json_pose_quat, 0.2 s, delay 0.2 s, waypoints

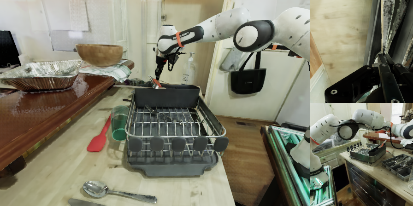R 783 -337 86, 19 -12 -98, -10 99 -14, 6. Camera 387 614 397, 36 -82 -44, -91 -41 3
{"arm": {"position": [0.783, -0.337, 0.086], "rotation": [0.090, -0.056, 0.992, -0.064], "gripper": 0.006}}

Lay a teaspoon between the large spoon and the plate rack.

{"arm": {"position": [0.773, -0.294, 0.111], "rotation": [0.089, -0.054, 0.993, -0.064], "gripper": 0.000}}
